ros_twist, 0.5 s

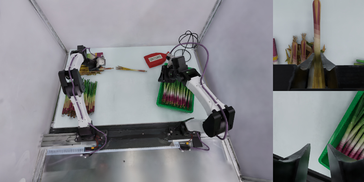R 299 -166 192, 54 37 -75, 17 -93 -34, 34. L 497 286 67, 22 -56 -80, -97 -4 -23, 12. Camera -169 13 963, 45 -1 -89, -5 -100 -1

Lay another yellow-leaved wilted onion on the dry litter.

right_twist: {linear: {x: 0.000, y: 0.000, z: 0.000}, angular: {x: 0.00, y: 0.00, z: 0.00}}
right_gripper: {position: 0.034}
left_twist: {linear: {x: 0.020, y: 0.099, z: -0.023}, angular: {x: -0.01, y: -0.14, z: -0.03}}
left_gripper: {position: 0.010}
